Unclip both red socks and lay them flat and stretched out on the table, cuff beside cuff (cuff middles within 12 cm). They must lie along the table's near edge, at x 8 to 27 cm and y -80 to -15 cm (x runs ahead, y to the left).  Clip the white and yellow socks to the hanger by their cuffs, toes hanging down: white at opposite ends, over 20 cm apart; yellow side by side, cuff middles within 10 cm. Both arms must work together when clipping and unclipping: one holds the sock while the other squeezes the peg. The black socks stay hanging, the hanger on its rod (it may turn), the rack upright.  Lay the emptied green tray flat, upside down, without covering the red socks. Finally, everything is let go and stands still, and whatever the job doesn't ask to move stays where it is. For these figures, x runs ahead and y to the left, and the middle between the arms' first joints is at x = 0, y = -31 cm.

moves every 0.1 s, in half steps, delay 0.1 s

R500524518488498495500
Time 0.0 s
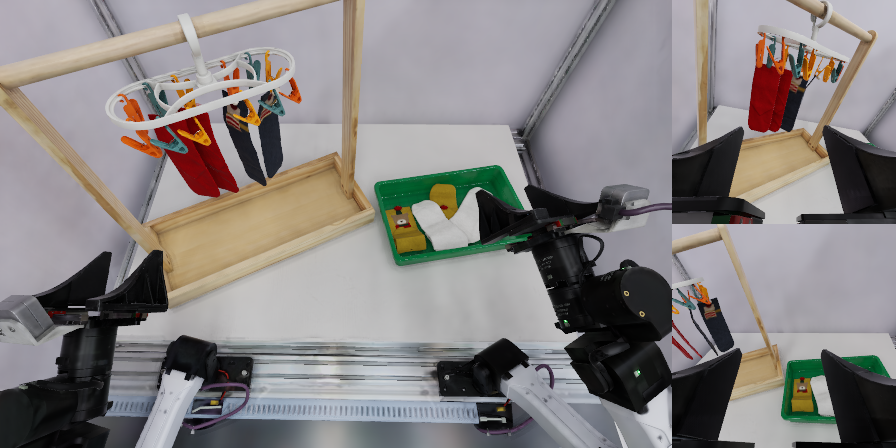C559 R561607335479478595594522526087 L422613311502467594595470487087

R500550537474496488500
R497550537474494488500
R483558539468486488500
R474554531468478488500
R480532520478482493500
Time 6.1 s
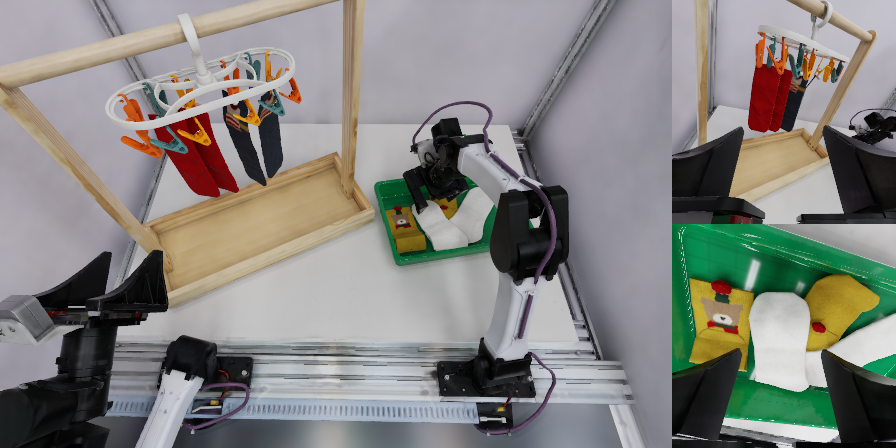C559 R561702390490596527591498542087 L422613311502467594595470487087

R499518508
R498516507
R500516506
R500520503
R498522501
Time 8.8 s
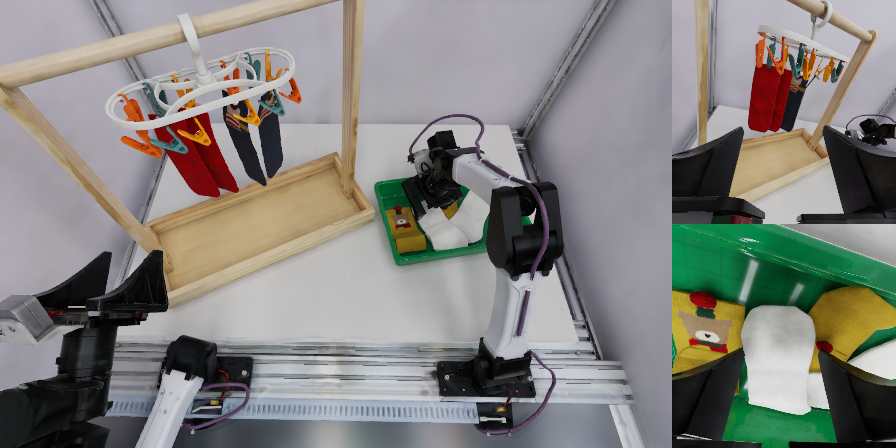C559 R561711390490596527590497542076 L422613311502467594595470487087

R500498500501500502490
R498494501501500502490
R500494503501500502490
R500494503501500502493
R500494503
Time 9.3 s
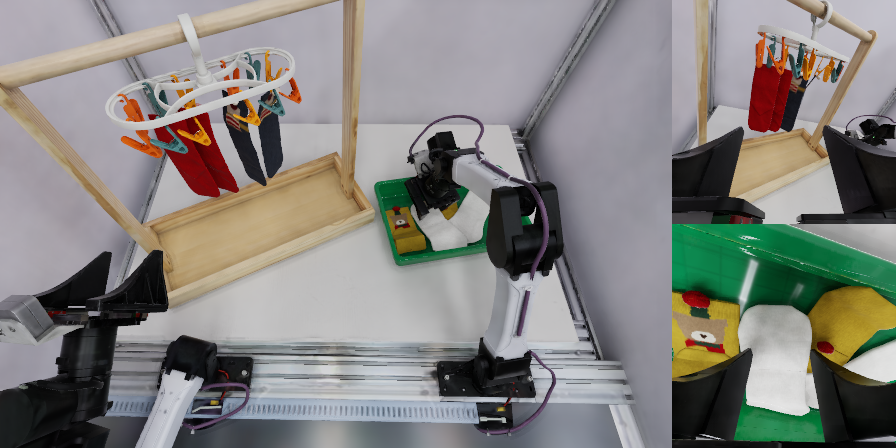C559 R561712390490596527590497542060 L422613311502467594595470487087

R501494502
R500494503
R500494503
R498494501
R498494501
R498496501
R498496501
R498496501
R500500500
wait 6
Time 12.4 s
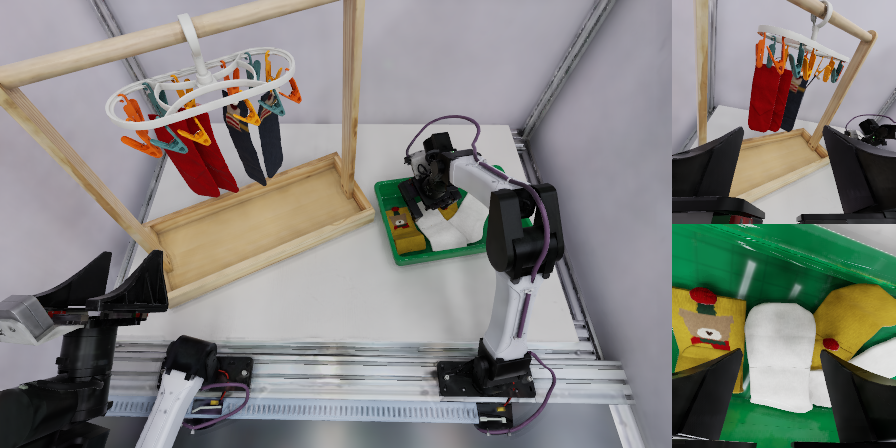C559 R560711389492596529590495543086 L422613311502467594595470487087

R500496497
hold
R497496503
R498496504
R498496504
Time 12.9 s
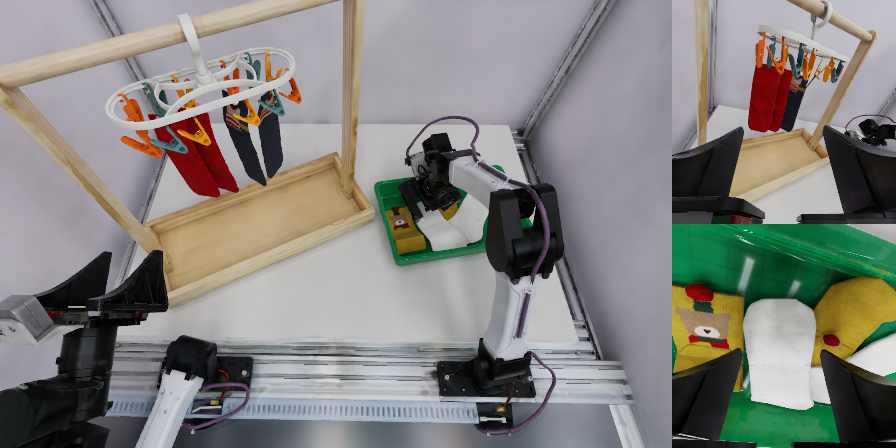C559 R560711388493596527590494542086 L422613311502467594595470487087

R500496506
R500496506
R500496506
R500496506
R498496507
R498496504
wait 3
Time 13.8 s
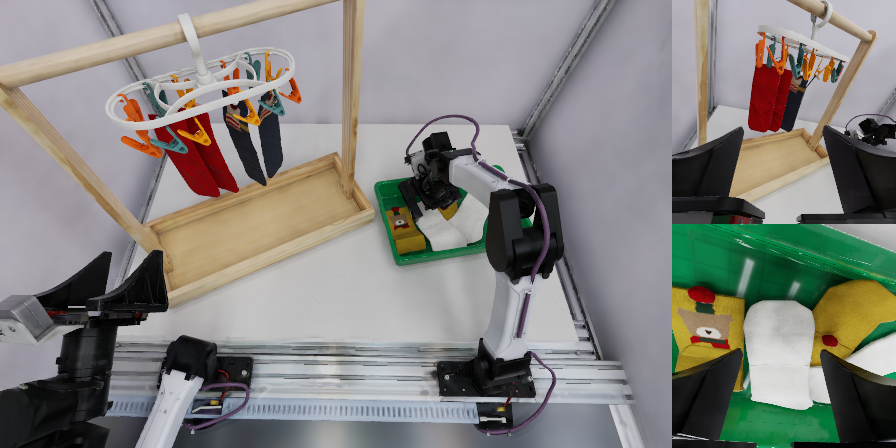C559 R560710389493596528590494542086 L422613311502467594595470487087

R500506500
R500512500
R500518500
R500524500
R500524500
R500524497
R500524494
R502524493
R501524492
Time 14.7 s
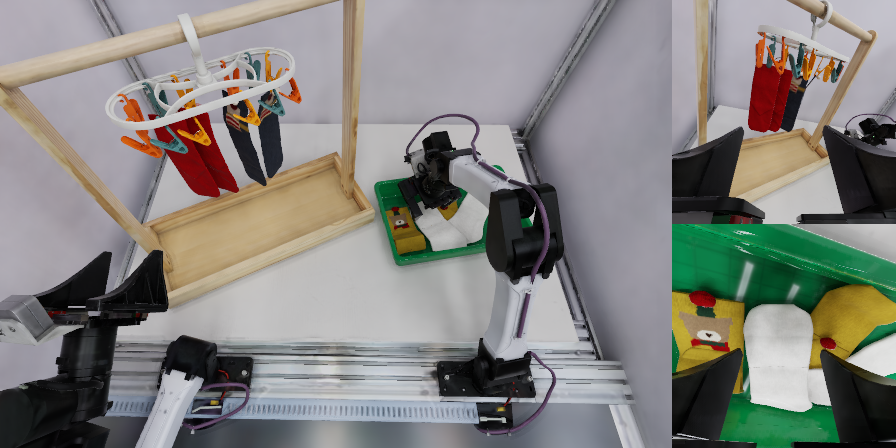C559 R560710390493595530591494542086 L422613311502467594595470487087

R501524492
R501524492
R501520492
R500516494
R500512497
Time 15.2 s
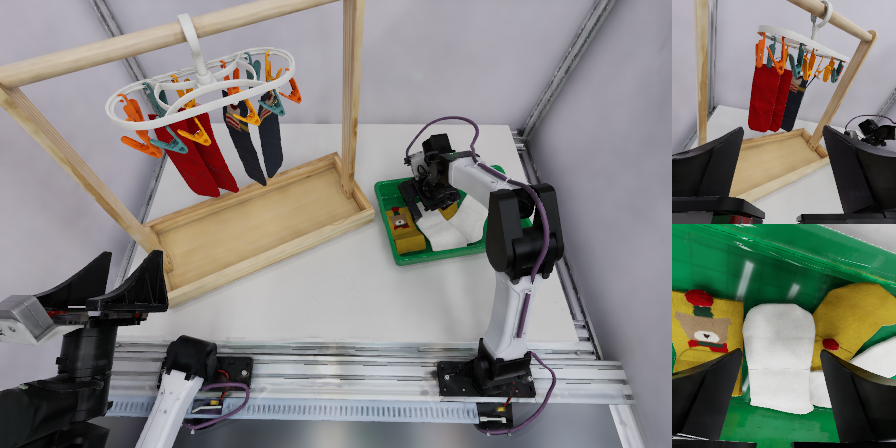C559 R560712389493595529591494542086 L422613311502467594595470487087

R500512497
R500510497
R500510497
R500508497
R500506497
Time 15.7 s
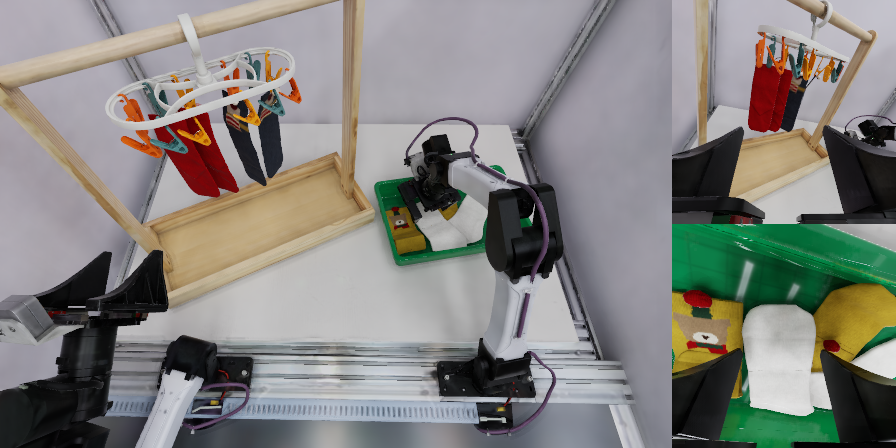C559 R560712389493595529591494542086 L422613311502467594595470487087

R500504497
R500504497
R500504497
R500504497
R500504497
R502504499
R502504499499500498495
R502504499499500498495
R502504499500500500490
R503502500499500498490
R504502499500502497490
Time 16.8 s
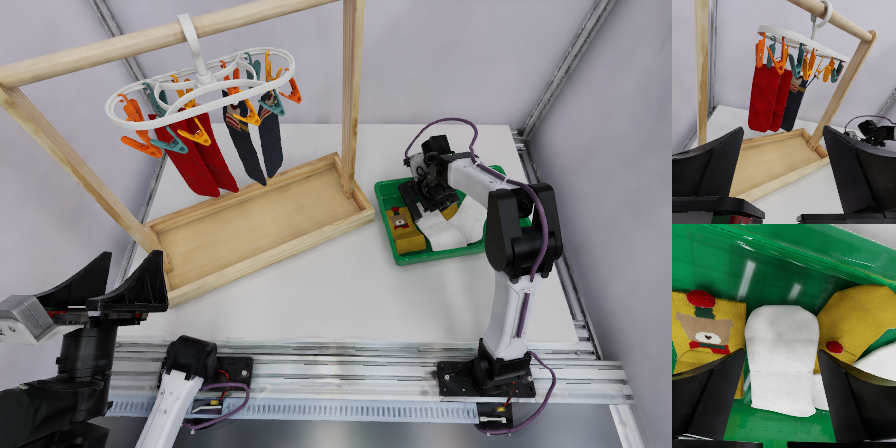C559 R559713389492595529590495543078 L422613311502467594595470487087

R504502499500502497490
R506502500500502497495
R504502499500500497495
R504502499500500497495
R504502499500500497505
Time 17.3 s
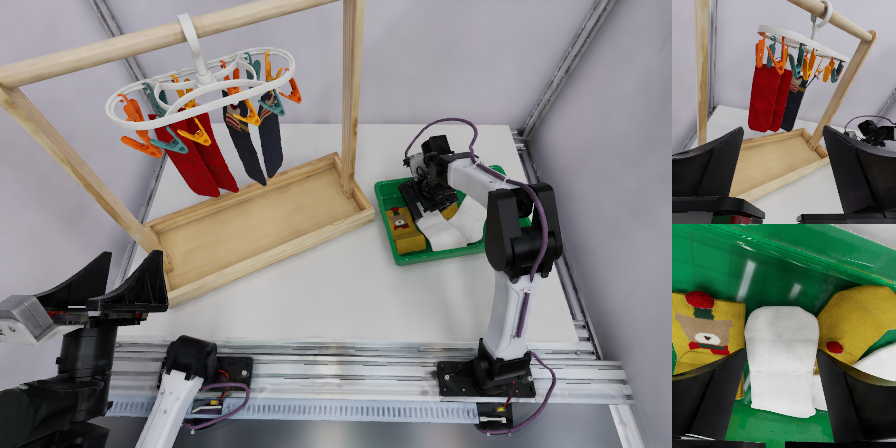C559 R559713389492595529590495543077 L422613311502467594595470487087

R504502499
R504502499
R504502499
R504502499
R504502499
R504502499
R506484498503502503500
R508468493505504506500
R508450491508504512500
R504432486510504515500
R504416483516504518500
R502398487522504523500
R498386486532504528500
R495382488539502530500
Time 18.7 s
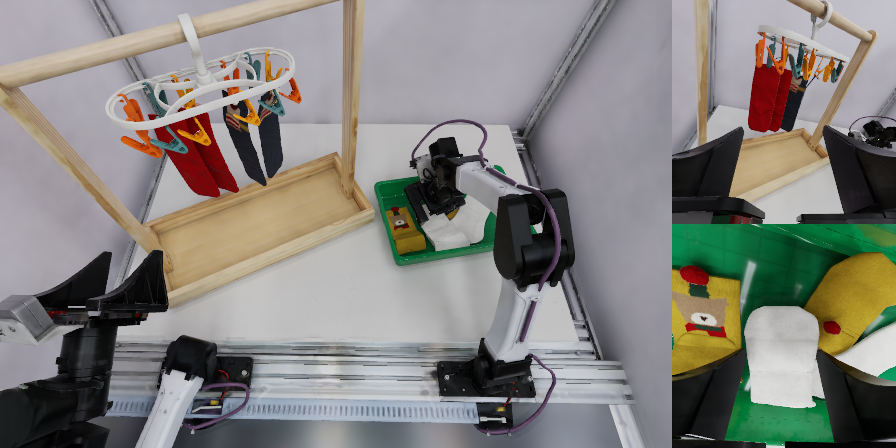C559 R562709384491595531591495540077 L422613311502467594595470487087

R495384488547500530500
R493384492550498530500
R492386494553496531500
R493386498553496528500
R492390497553494528500
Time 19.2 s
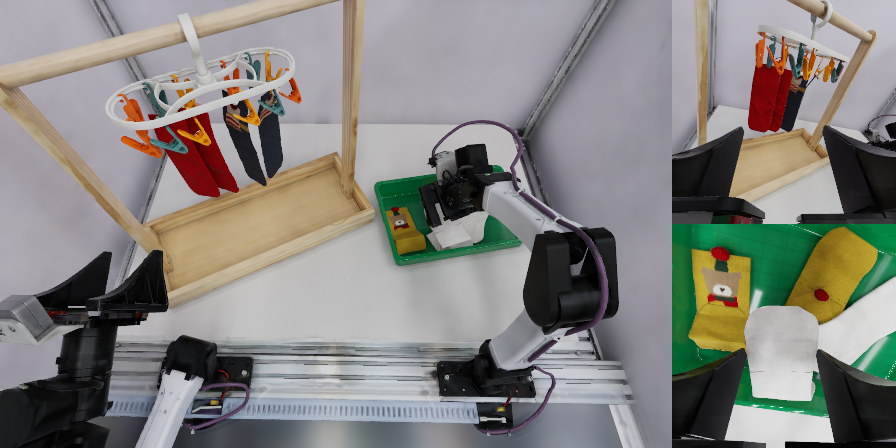C559 R565695377482585550593498537077 L422613311502467594595470487087

R492392497552494526500
R492398497548492525500
R492402497542492521500
R489404499538492520500
R487402501537492518500
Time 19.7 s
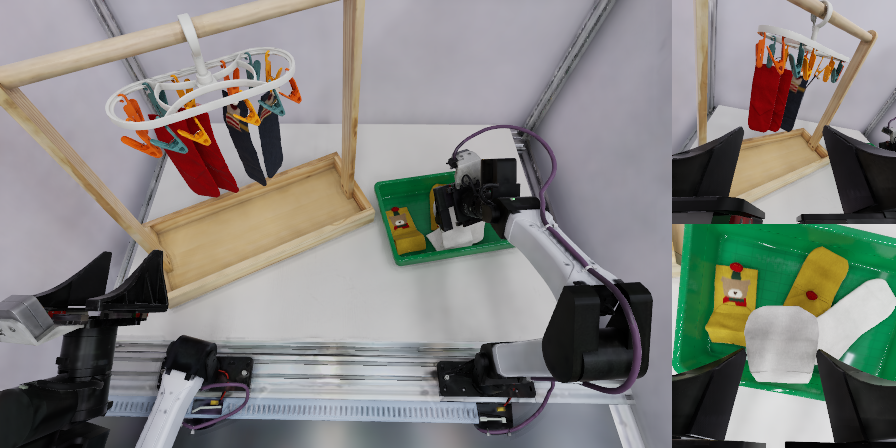C559 R567685373477573565593498536077 L422613311502467594595470487087

R486400502536492517500
R485398505534492518500
R485398507531492518500
R485396507530492516500
R484388509529492515500
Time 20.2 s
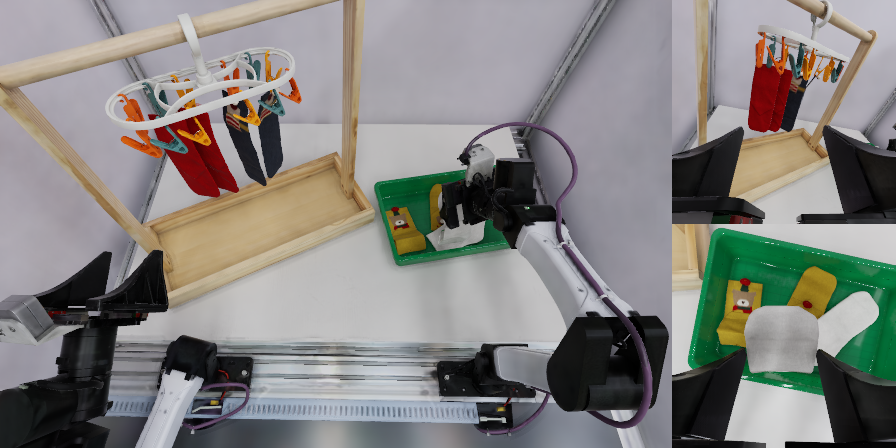C559 R568677372474566571593498536077 L422613311502467594595470487087

R484374509529492515500
R485362510530492513500
R485360507530492513500
R484364500527492513500
R485368497523492512500
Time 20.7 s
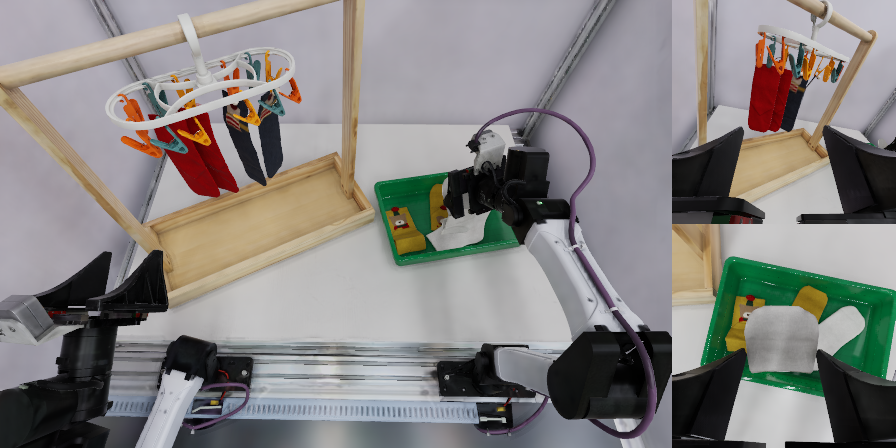C559 R567665374472559576593498536077 L422613311502467594595470487087

R485358495522492513500
R485348495522492513500
R485376492519492513500
R485412489515492511500
R485450486508492509500
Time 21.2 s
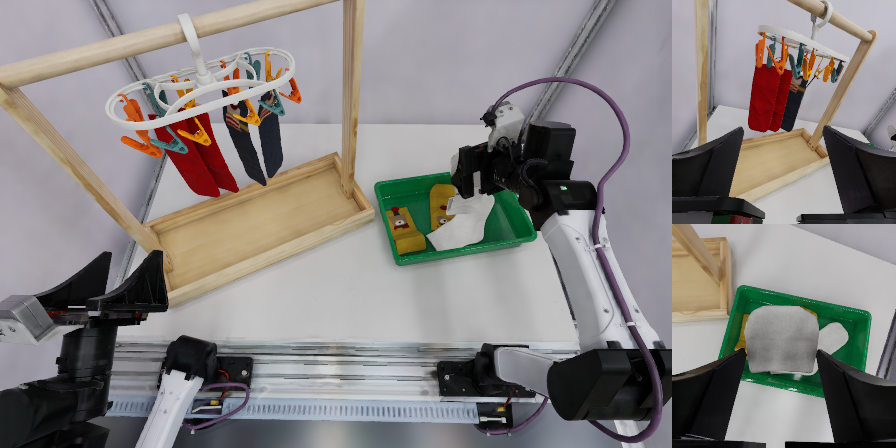C559 R567648376471553580593497536077 L422613311502467594595470487087

R487460488508494509500
R488454492511494509500
R488450495514494509500
R489450496514494507500
R492454497512494505500
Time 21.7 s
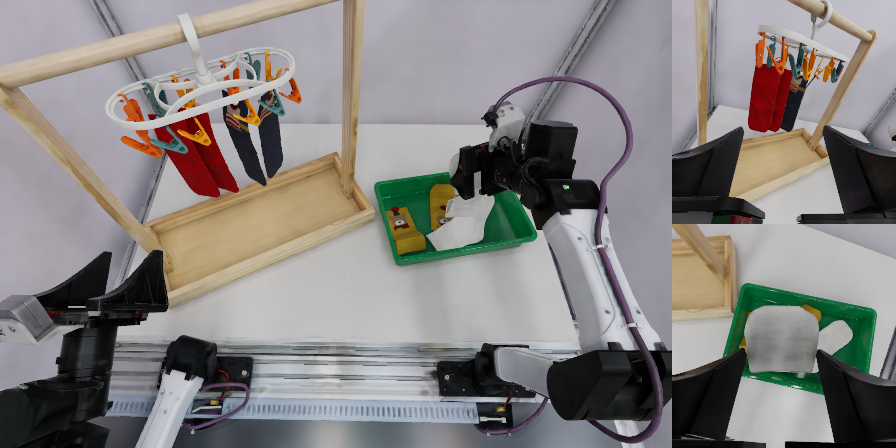C559 R566648374469554578593500537077 L422613311502467594595470487087

R493466495510496502500
R496482495507498502500
R499496498
R501506502
R501508504
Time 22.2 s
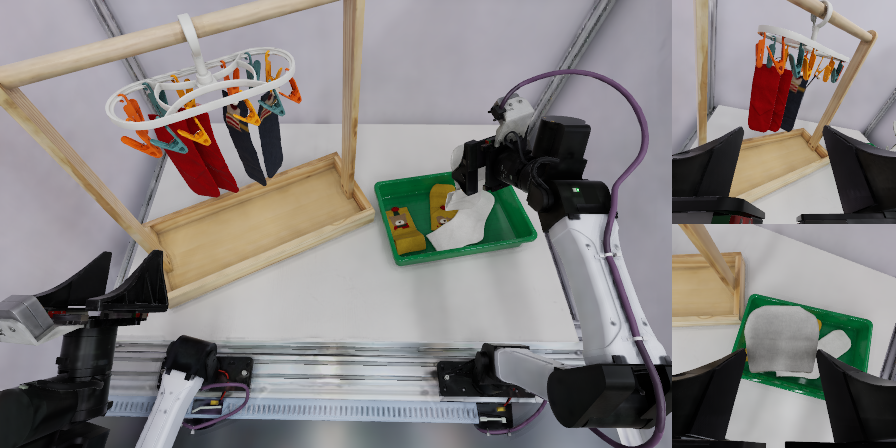C559 R565642374465548581592500540077 L422613311502467594595470487087

R501510504
R503510503
R503510503
R503510503
R503508503
R501510502
R501508502
R501506502
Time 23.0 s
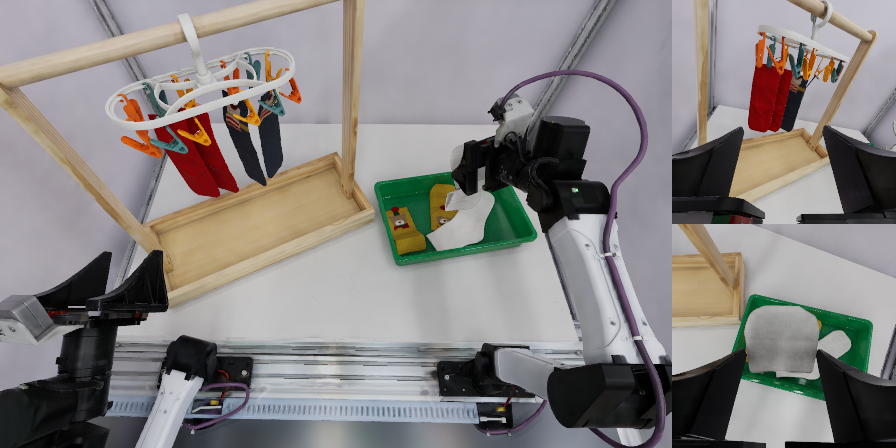C559 R565642374465548581592500540077 L422613311502467594595470487087

hold
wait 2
R475512508494502500500
R447524515490504501500
R432530519487504501500
R419532517489506502500
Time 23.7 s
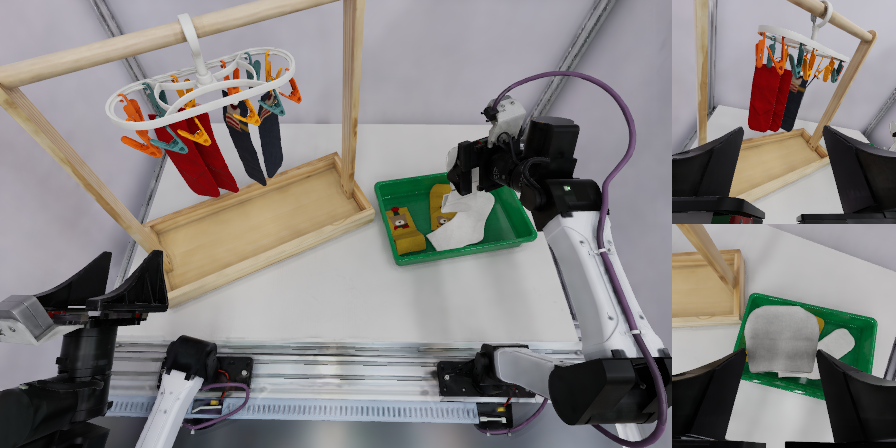C559 R561645375466551579592501539077 L422613311502467594595470487087

R425526517490512501500
R434520518493516501500
R429520516496516501500
R428518515497518500500
R431512512500518500500
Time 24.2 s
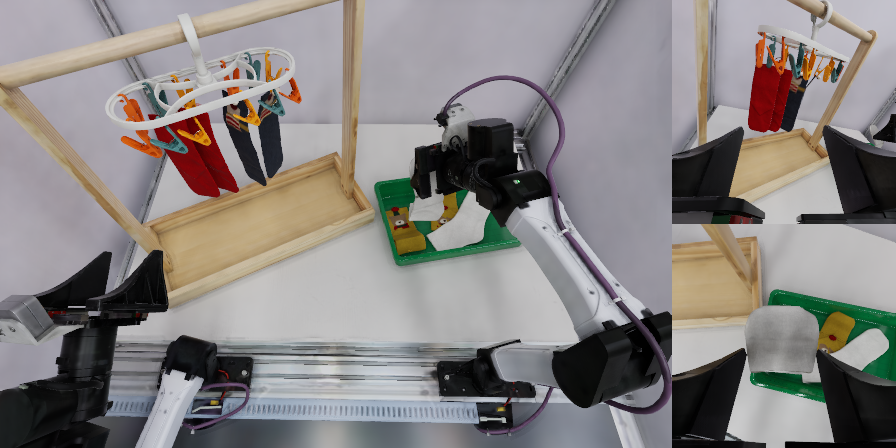C559 R544654377468558575593504537077 L422613311502467594595470487087

R427512508503518500500
R429512506503520500500
R433510505506520500500
R429514501506522500500
R431514499507522499500
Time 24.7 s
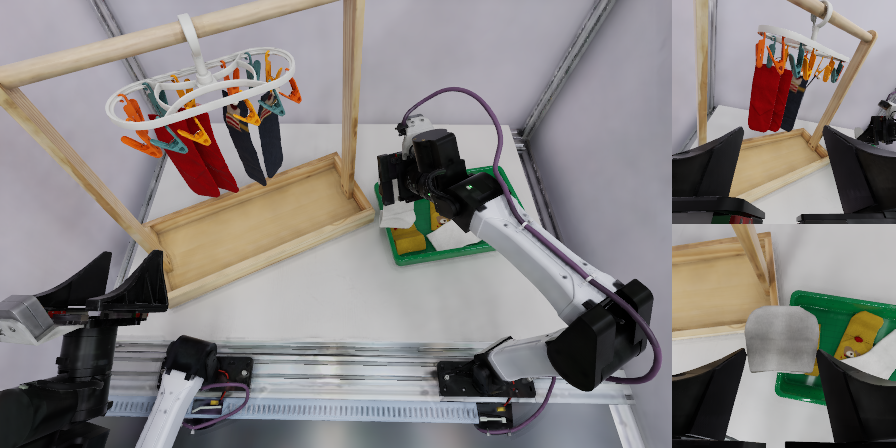C559 R529659376472560575594504532077 L422613311502467594595470487087

R435514495508522501500
R435518493509522498500
R437520491510524499500
R441522490509524498500
R440524486511524498500
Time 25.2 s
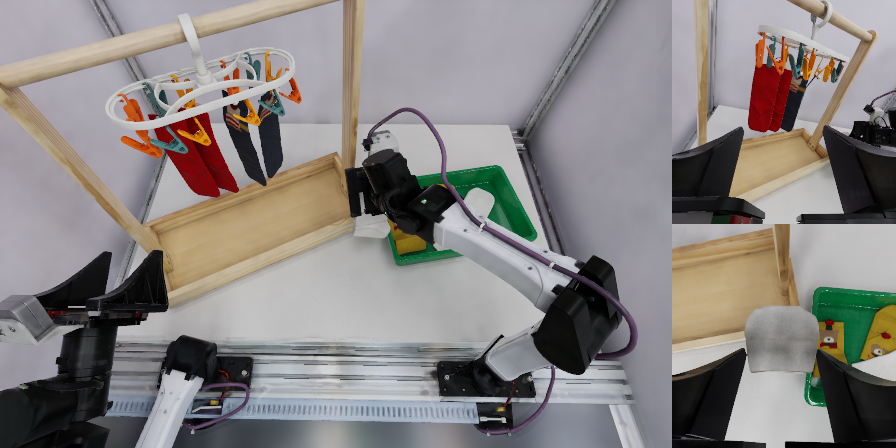C559 R513667372479560577597501525077 L422613311502467594595470487087

R440524483513524497500
R443518483516522497500
R466522479513518499500
R490522479511516501500
R510526475510514502500
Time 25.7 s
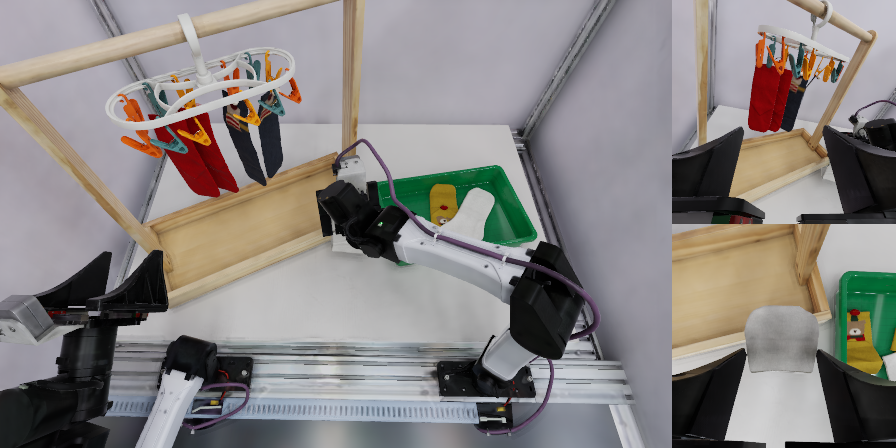C559 R502675367485558580598498519077 L422613311502467594595470487087

R518538466508512501500
R514528448508508501500
R511510440510506502500
R515506426505504503500
R517508419504506502505
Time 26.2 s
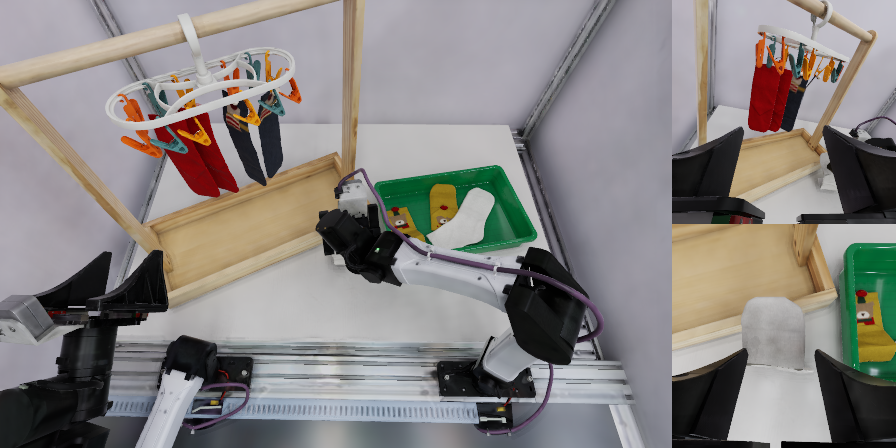C559 R504686357488557581599498517072 L422613311502467594595470487087

R520508422507508502500
R522510425507508502505
R500500500500500500505
R500500500
R498490513501500502505
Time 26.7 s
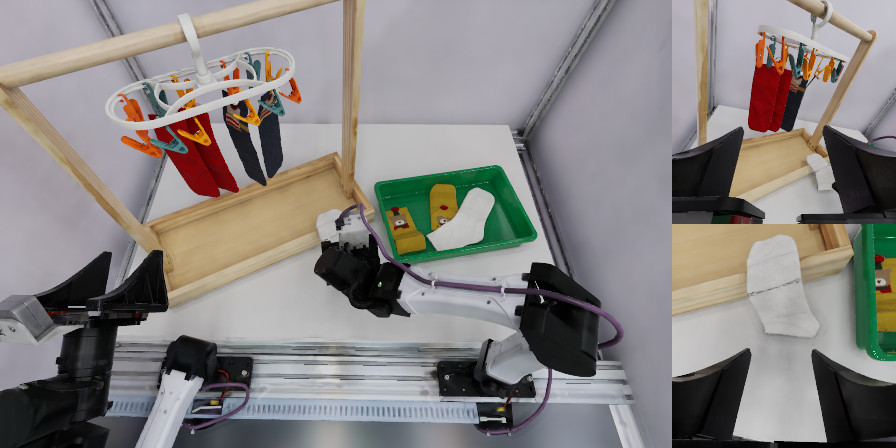C559 R503689347485557581598500518065 L422613311502467594595470487087

R495492497
R493492492502496499505
R495494491500496497505
R498496491
R498496491499496496505
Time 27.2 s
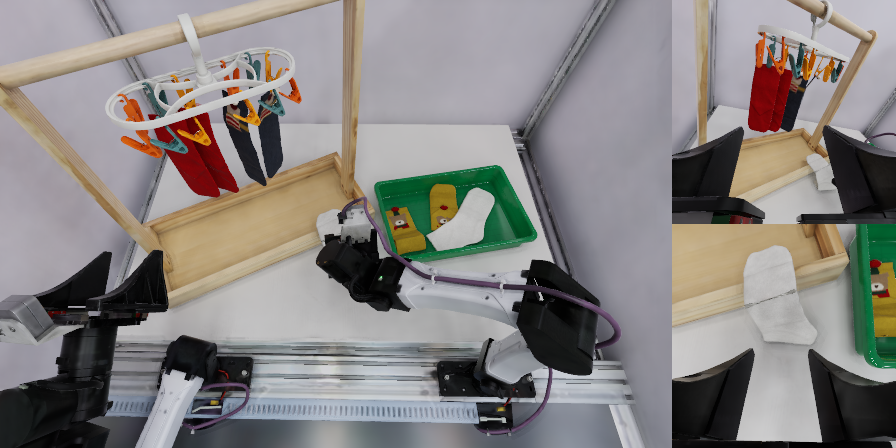C559 R503689349486556581599502516057 L422613311502467594595470487087

R499496493
R500496494499498496505
R503496497499498496505
R502494499
R500492500502500499505
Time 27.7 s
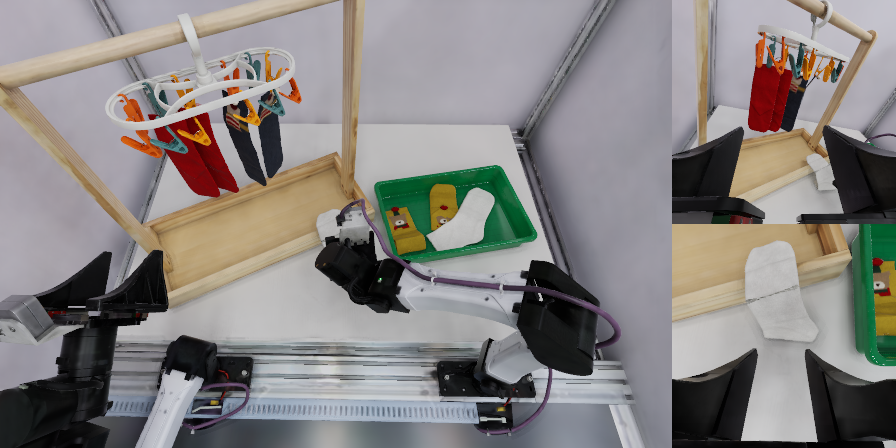C559 R504689347486557581598500518050 L422613311502467594595470487087

R498492501
R497492503501500502505
R498492504501502502505
R500494503
R500496503501502502505
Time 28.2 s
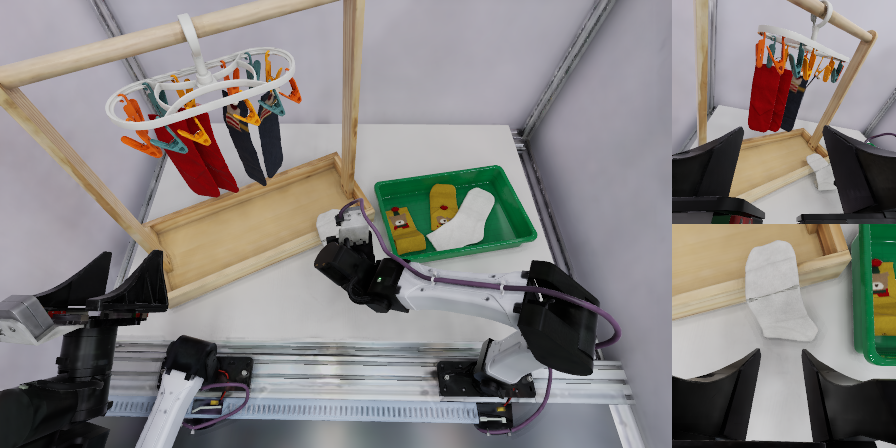C559 R503689347486557581598500518044 L422613311502467594595470487087

hold
R503500500501502502505
R503500500501502502505
hold
R503500500500502500505
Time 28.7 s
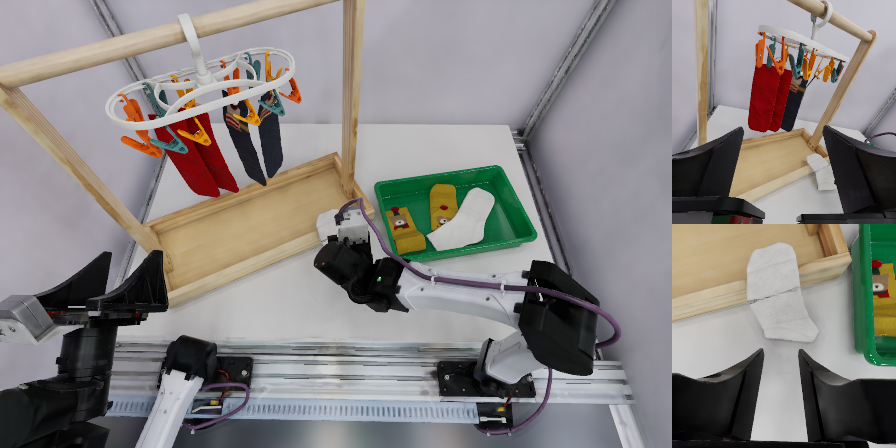C559 R503688348485557581598500518036 L422613311502467594595470487087

hold
R503500500500500500505
R503502500500500500505
hold
R503502500500500500505
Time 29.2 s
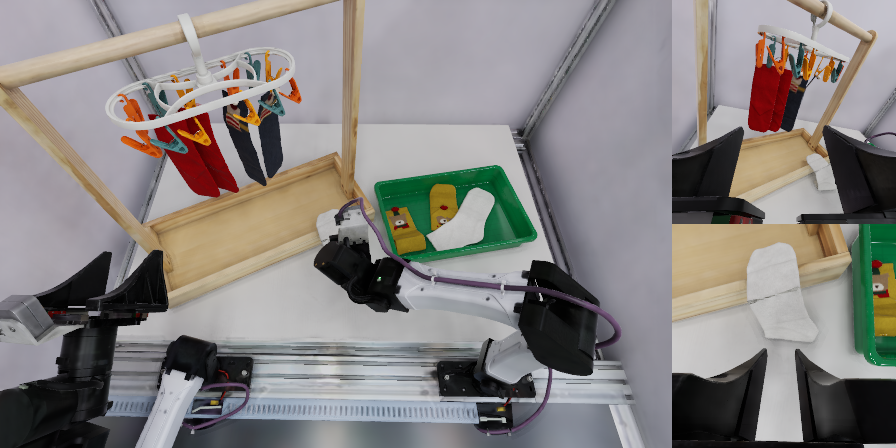C559 R503688348485557581598500518029 L422613311502467594595470487087

hold
R503500500500500500505
R503502500500500500505
hold
R503504500500500500505
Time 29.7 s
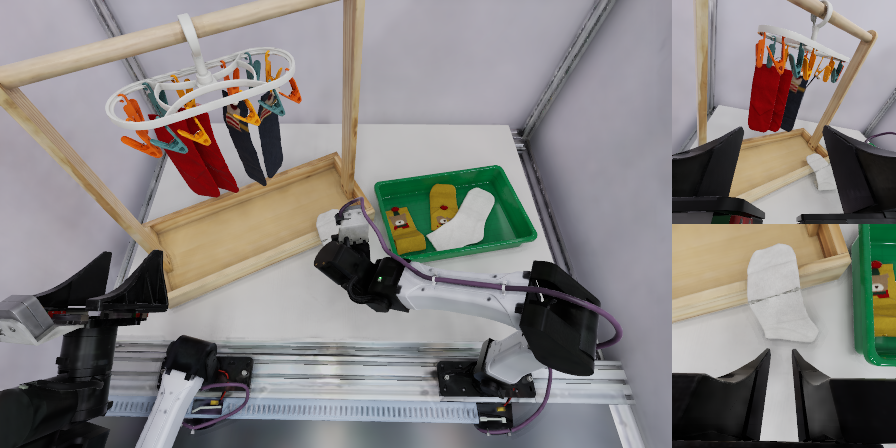C559 R503688348485557581598500518021 L422613311502467594595470487087

R503504500
R500504500502500499505
R498500501500500500505
hold
R500500503500500500505
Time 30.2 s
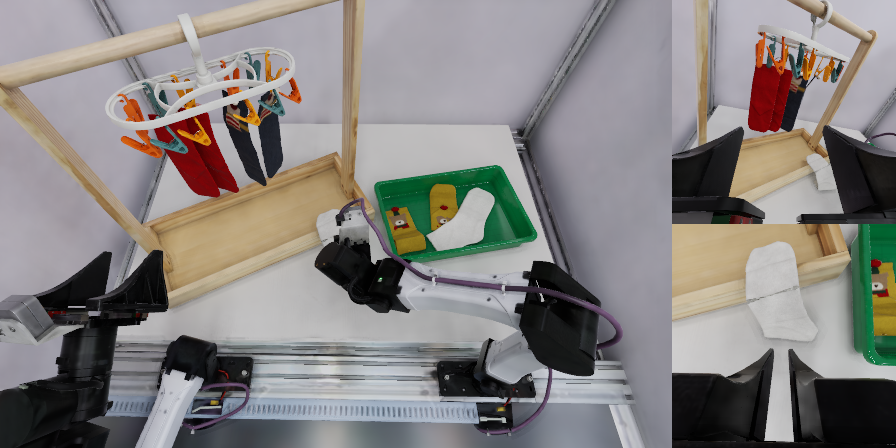C559 R503688347485557581598500518014 L422613311502467594595470487087

hold
R497500500500500500505
R497500500500500500505
hold
R498500501500500500505
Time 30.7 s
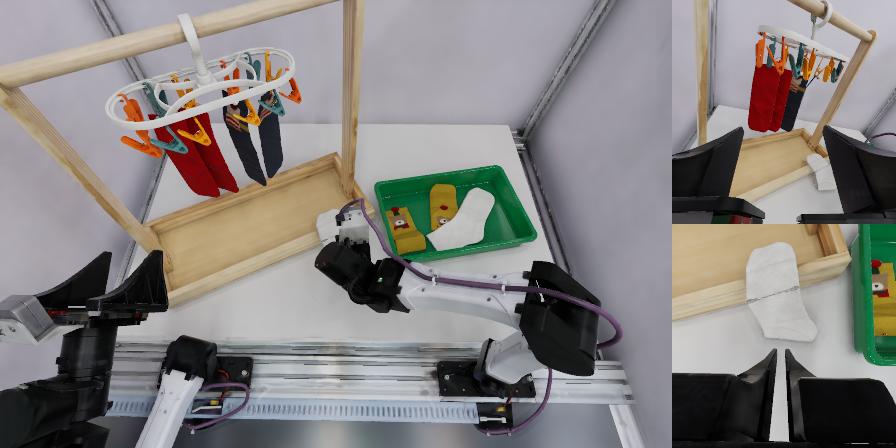C559 R503688347485557581598500518007 L422613311502467594595470487087

hold
R498500501500500500505
R498500501500500500505
hold
R498500501500500500505
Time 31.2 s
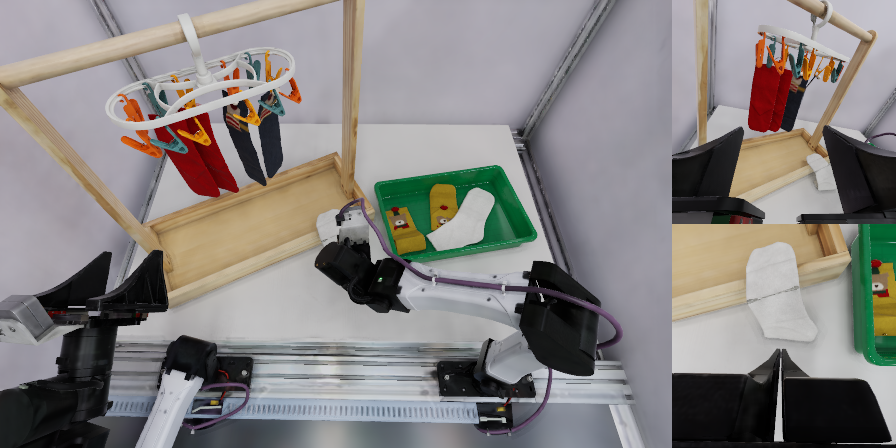C559 R503688347485557581598500518000 L422613311502467594595470487087

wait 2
R491488511489496494540
R484476522477490488540
R478470530466486485540
R484480530458482479540
R493508517451482468540
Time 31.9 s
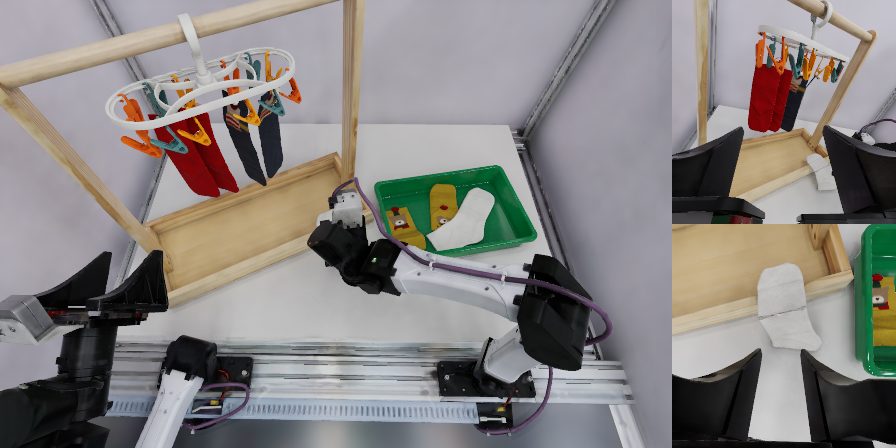C559 R499681353484561578598501519050 L422613311502467594595470487087

R497528508446480462529
R501542507443484459509
R507546508442488458500
R516540494454492466500
R518538490458492467500
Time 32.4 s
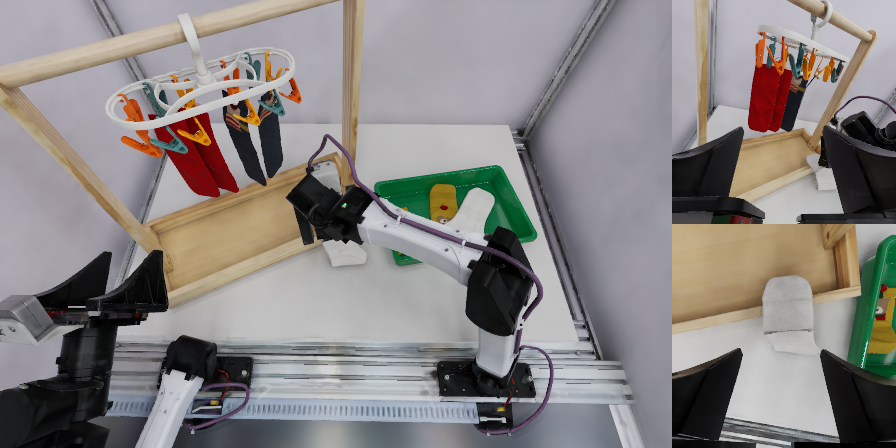C559 R494681363491579561597492525086 L422613311502467594595470487087

R521534484461494470500
R512524495464494473500
R516524494469496479500
R524526487470496478500
R522522483472498480500
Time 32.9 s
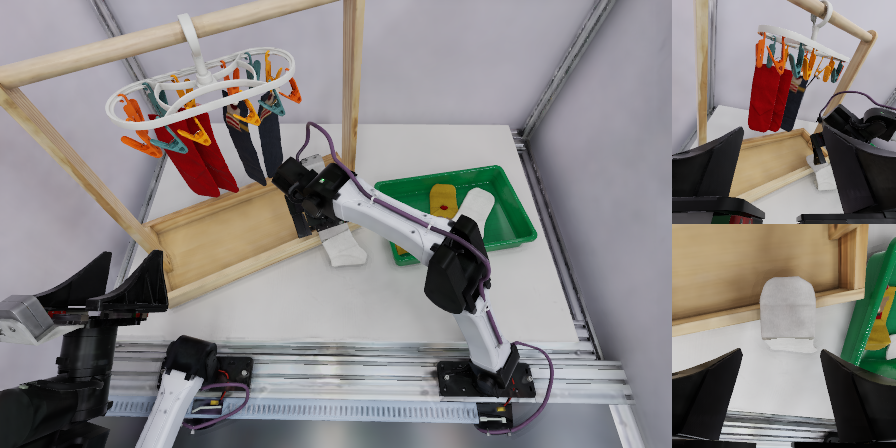C559 R493685365502588548594483528086 L422613311502467594595470487087

R513516491473498481500
R515520493473498481500
R519524491470498478500
R525522486472498480500
R527518479476498484500
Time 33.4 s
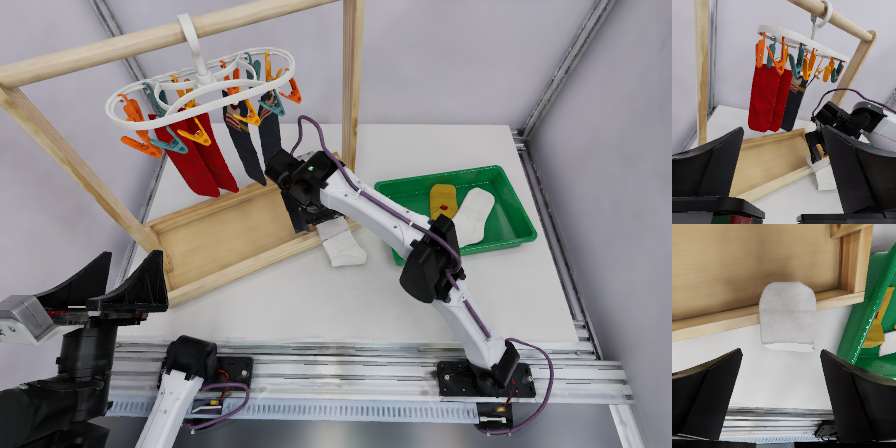C559 R491686369506590543594480529086 L422613311502467594595470487087

R532516470477498486500
R528510471482498489500
R520508477485498492500
R515508481488498495500
R514506485489498496500
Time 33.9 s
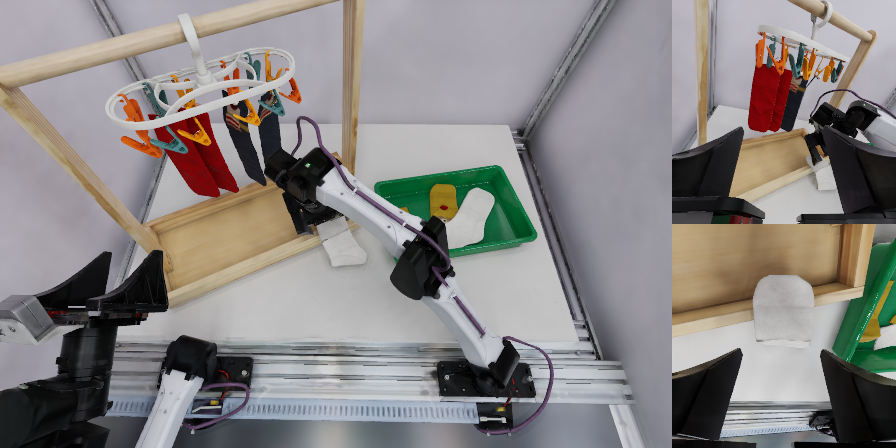C559 R493687367511593536592477531086 L422613311502467594595470487087

R508506491492500497500
R506506495
R502504499
R499504498
hold
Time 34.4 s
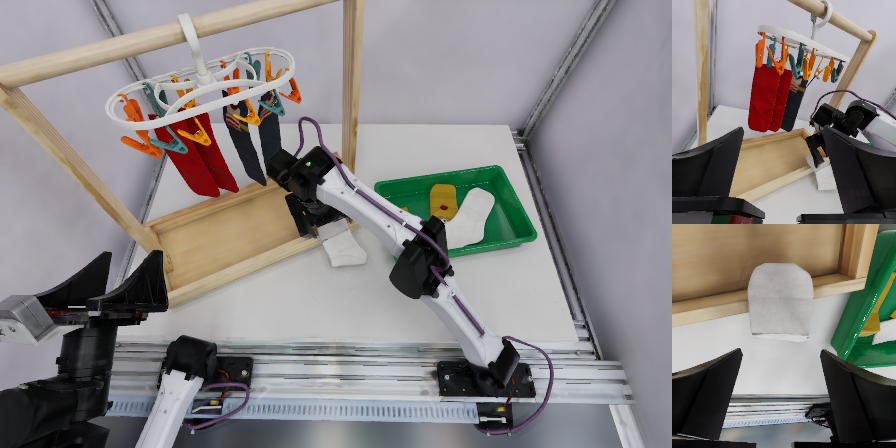C559 R495688365513594532592477532086 L422613311502467594595470487087

R497500503
R497500503
R497500503
R497500503
R497500503
R497500503
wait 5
R498512507502502499500
R501524510502502496500
R502534514502504493500
R506538516503504492500
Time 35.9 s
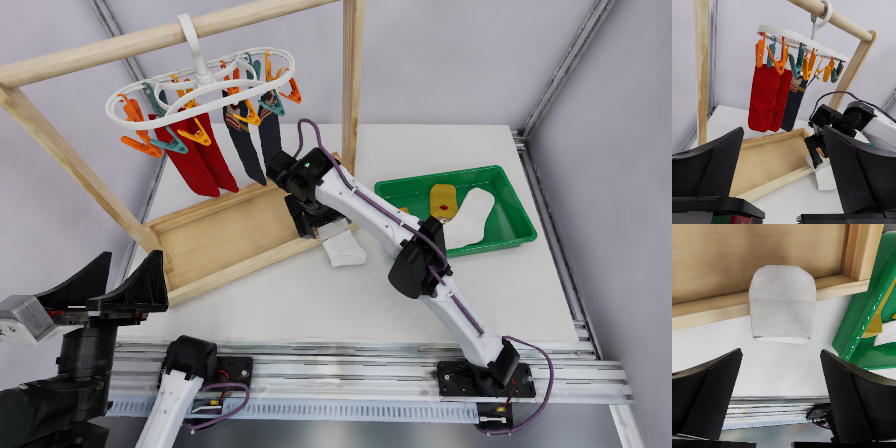C559 R494690366513594532592477532086 L422613311502467594595470487087

R509528513503504492500
R512522514503504495500
R515520511503504495500
R518526511502504493500
R518522511503504495500
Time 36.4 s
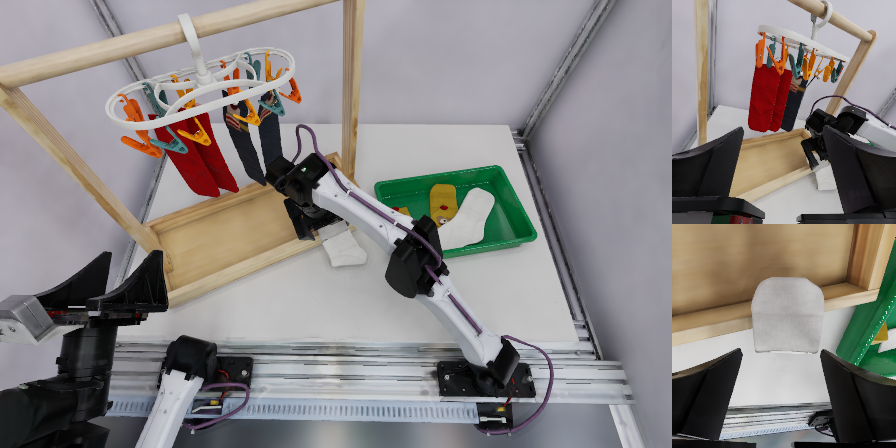C559 R494696367515594532591475532086 L422613311502467594595470487087

R516514512503504497500
R516514512
R515504511
R514498509
R514494504
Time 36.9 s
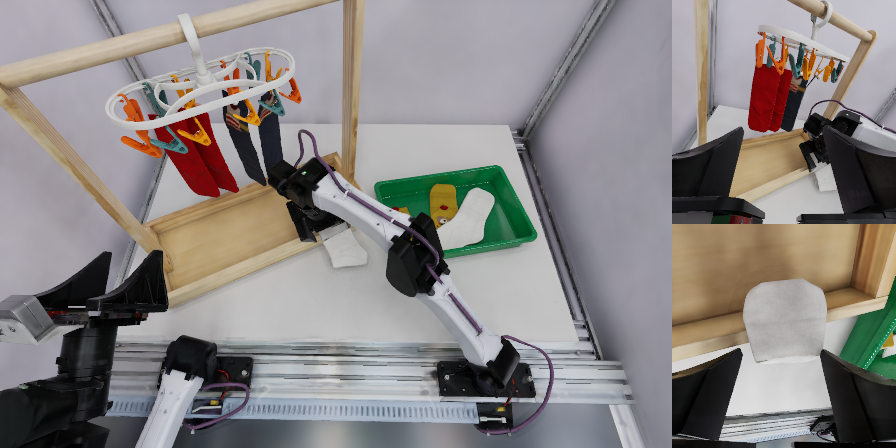C559 R494699369515593532592475531086 L422613311502467594595470487087

R514492501503502497495
R516492500502502496495
R516488500502502496490
R513484502503500497490
R511484501503500497490
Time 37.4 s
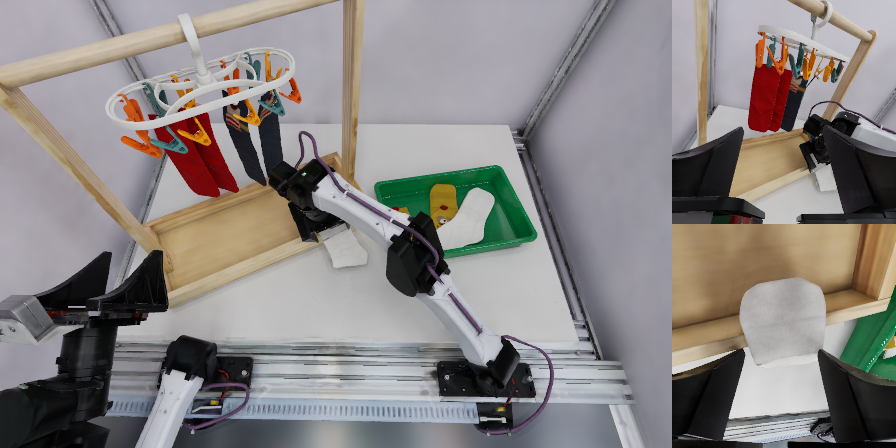C559 R495701369516593532591474531075 L422613311502467594595470487087

R508484501502500499490
R504480502504500502490
R501482502503500503490
R500486500501500502494
R498496501
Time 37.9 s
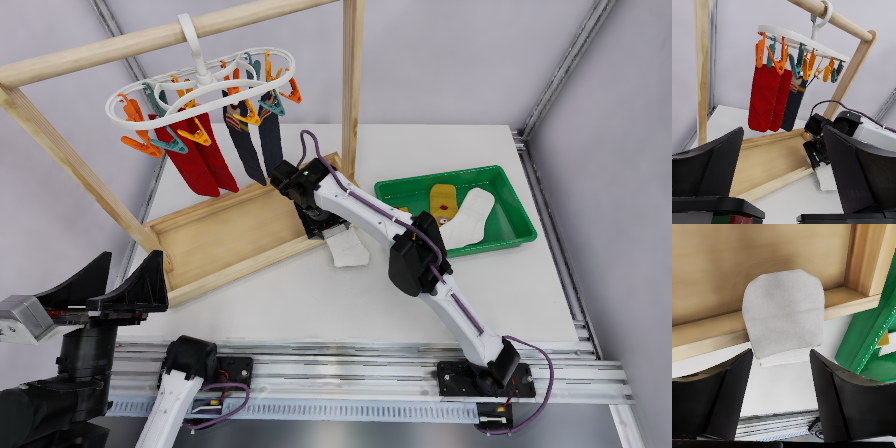C559 R496698369516593534592473530060 L422613311502467594595470487087

R497504500
R497506500
R497506500
R497506500
R499508498
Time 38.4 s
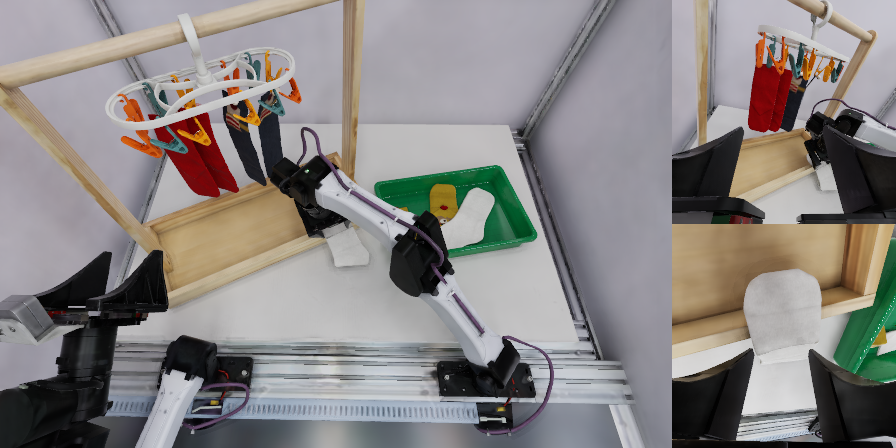C559 R496697369516593534592473530059 L422613311502467594595470487087

R499510498
R500512497
R499512498
R500512500
R500512500
R500512497
